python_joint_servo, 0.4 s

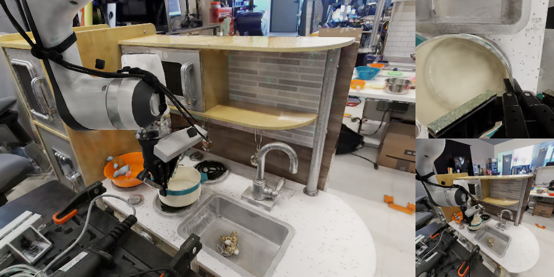R joints 4 43 5 -126 -22 166 -63, 495 113 80, -2 -2 -100, -100 -4 3, 3. Camera 182 -316 502, 67 57 -47, 62 -78 -6
arm.servo_j([0.078, 0.751, 0.095, -2.195, -0.376, 2.900, -1.106])
arm.gripper.move(0.003)

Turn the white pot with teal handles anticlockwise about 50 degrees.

arm.servo_j([0.040, 0.758, 0.108, -2.234, -0.488, 2.967, -1.278])
arm.gripper.move(0.000)
